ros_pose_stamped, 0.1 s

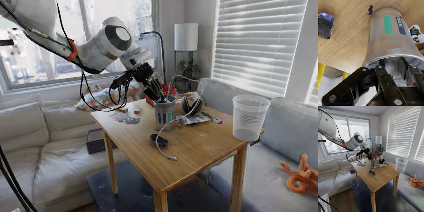R 614 9 109, 30 -45 -84, 84 55 1, 27. Camera 147 -463 367, 63 67 -38, 72 -69 -3
pose: {position: {x: 0.6139, y: 0.0092, z: 0.1091}, orientation: {x: 0.458, y: 0.844, z: -0.131, w: 0.247}}
gripper: {position: 0.0274}

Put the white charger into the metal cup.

pose: {position: {x: 0.6128, y: 0.0096, z: 0.1090}, orientation: {x: 0.460, y: 0.842, z: -0.136, w: 0.246}}
gripper: {position: 0.0405}
